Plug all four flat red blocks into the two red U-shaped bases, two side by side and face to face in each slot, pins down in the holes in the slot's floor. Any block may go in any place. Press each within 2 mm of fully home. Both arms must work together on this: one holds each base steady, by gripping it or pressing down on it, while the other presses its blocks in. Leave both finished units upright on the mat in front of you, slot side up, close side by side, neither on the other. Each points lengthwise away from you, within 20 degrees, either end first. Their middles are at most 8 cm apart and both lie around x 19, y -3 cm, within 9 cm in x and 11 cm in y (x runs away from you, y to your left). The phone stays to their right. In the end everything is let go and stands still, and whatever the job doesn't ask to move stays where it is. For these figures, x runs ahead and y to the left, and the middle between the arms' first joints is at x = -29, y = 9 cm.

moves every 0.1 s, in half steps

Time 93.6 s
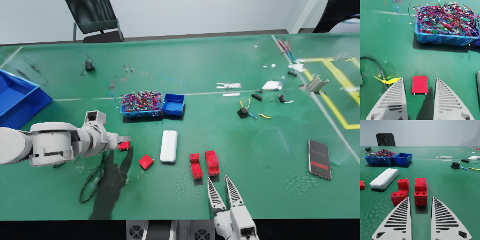C557 R530644277489550586599500512053e565586124 L429646319497591542600499509078e379510248

hold
hold
hold
L500508502500498500481
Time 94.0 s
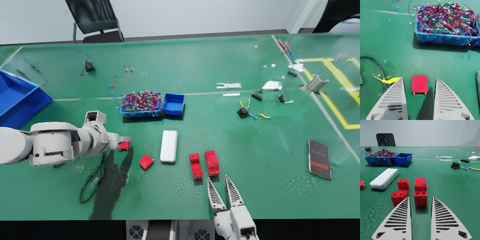C557 R530644277489550586599500512053e565586124 L429646319497591542600499509073e379511249

L502516502500498500481
L502524500500498500492
L502526500e527500513
L500524500e529494513
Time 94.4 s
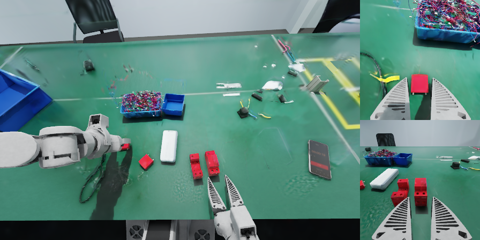C557 R530644277489550586599500512053e565586124 L429651319497591541599498511059e382512250

L500510504
L500508502
L498512500
L498514498
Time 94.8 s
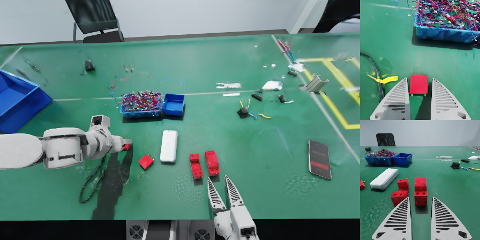C557 R530644277489550586599500512053e565586124 L430653319497591542599498511059e384512252

L496514500e518498507
L496510500e518494507
L500504504
L500506502
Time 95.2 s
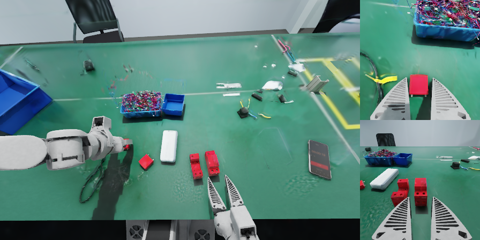C557 R530644277489550586599500512053e565586124 L430655320497591542599498511059e386511252

L496506500500500502480
L496504498500500502480
L496502498500500500491
L496502498500500500494
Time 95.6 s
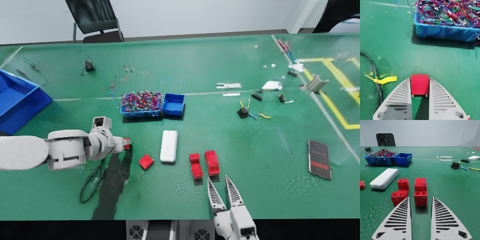C557 R530644277489550586599500512053e565586124 L430655320497591542599498511046e387512253

L498502498498500500494
L498502498498500502494
L498502498500500502504
hold
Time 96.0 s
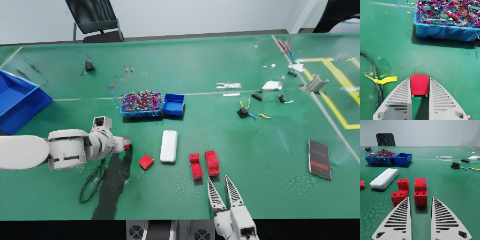C557 R530644277489550586599500512053e565586124 L430655320496591542599499511045e387512253

hold
hold
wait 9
L498492498498502500490
L498484498498504500490
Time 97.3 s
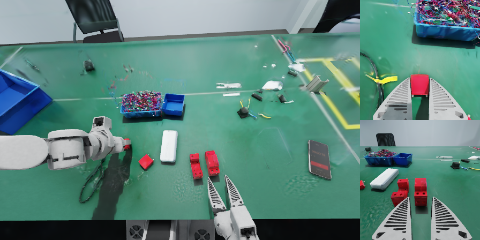C557 R530644277489550586599500512053e565586124 L429654320496591542599499510045e387511252

L500480496496514500490
L504482492496524500490
L503486490494532500490
L505492488494534500490
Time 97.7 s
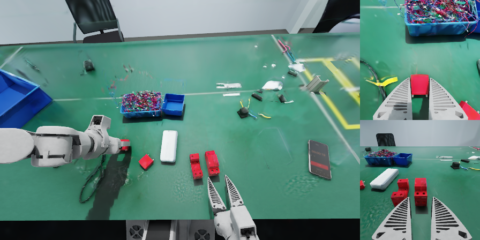C557 R530644277489550586599500512053e565586124 L430652317503592538600500493045e385507250

L503494486494536502490
L505496482496536502490
L505496480496536500490e479492487
L505496478496538498490e475496485
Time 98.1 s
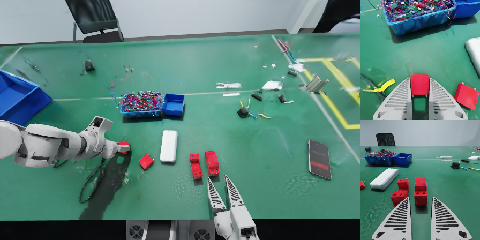C557 R530644277489550586599500512053e565586124 L431652314512593534594500466045e383505248

L503498476496536498490
L501498478498536500490
L503496478500536500490
L503496478500536498490
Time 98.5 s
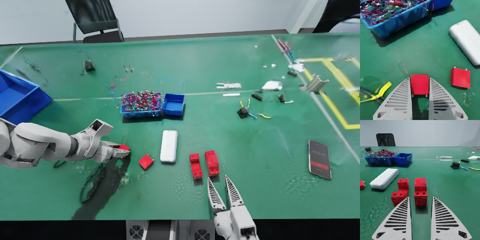C557 R530644277489550586599500512053e565586124 L432652310521593529582499443045e380504246

L507498476500536496490
L505498476500536498490e473506487
L505498476500536498490e471510485
L505500474500532496490
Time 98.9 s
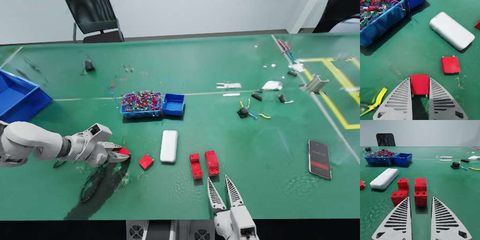C557 R530644277489550586599500512053e565586124 L433652305530593523564498424045e376504243

L503500482500520496490
L505498488502520496490
L507498490504524496490
L506498492504522496490
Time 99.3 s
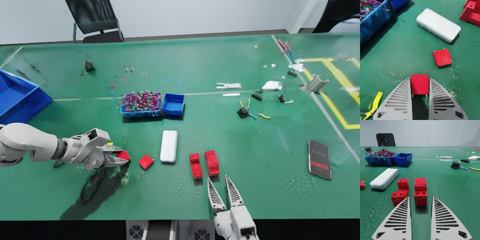C557 R530644277489550586599500512053e565586124 L434652302535592519551498414045e373505242

L506502496504518496490e480516493
L504504498504516496490e480520493
L500510494502512496490
L500504498500506498490
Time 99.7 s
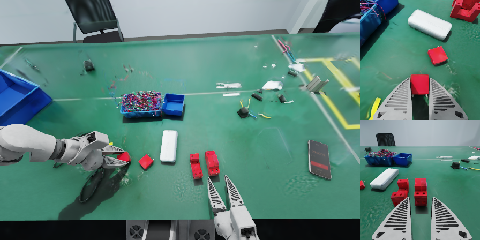C557 R530644277489550586599500512053e565586124 L434653301539591517542499409045e371508242

hold
hold
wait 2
L502504502
L502506502
